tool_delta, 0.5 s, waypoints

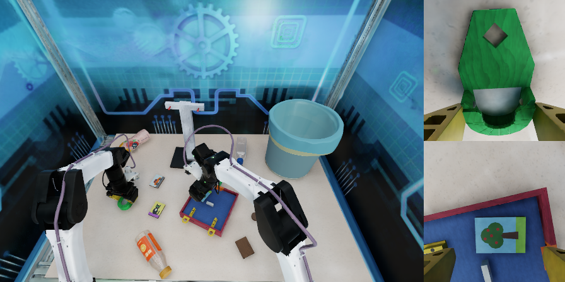R -45 724 429, -25 95 19, 61 0 79, 74. L -376 780 412, -2 98 -19, 97 -3 -22, 56. Camera 807, -1 72 69, 100 1 0

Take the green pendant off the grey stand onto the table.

R499501502500500500501 L498501500499500500465
